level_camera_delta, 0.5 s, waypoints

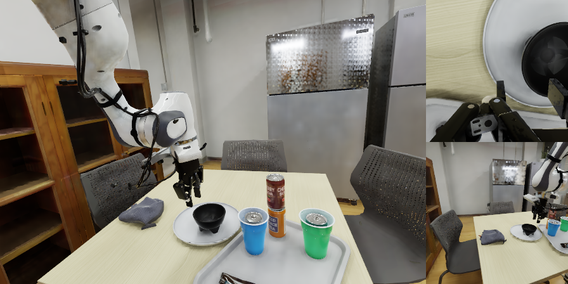R -96 336 616, 4 99 10, 45 -11 89, 47. Camera 501, -2 24 97, 100 10 0

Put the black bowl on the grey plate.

R492453475489501504540
